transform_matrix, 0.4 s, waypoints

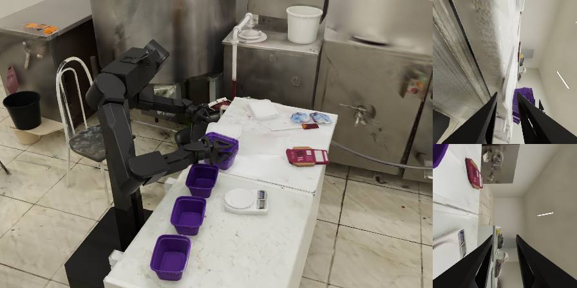R 462 -53 203, 85 53 -1, 1 0 100, 39. L 185 411 12, 94 -22 -25, 23 -8 97, 33. Camera 934 -1451 1240, -29 77 -56, 93 36 0
right matrix: -0.528 0.007 0.849 0.462 0.849 0.000 0.528 -0.053 0.004 1.000 -0.006 0.203; gripper: 0.039
left matrix: 0.235 0.234 0.943 0.185 0.972 -0.083 -0.222 0.411 0.026 0.969 -0.247 0.012; gripper: 0.033

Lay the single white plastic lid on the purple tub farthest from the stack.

right gripper: 0.040
left matrix: 0.239 0.246 0.940 0.197 0.971 -0.070 -0.228 0.403 0.010 0.967 -0.255 0.005; gripper: 0.034
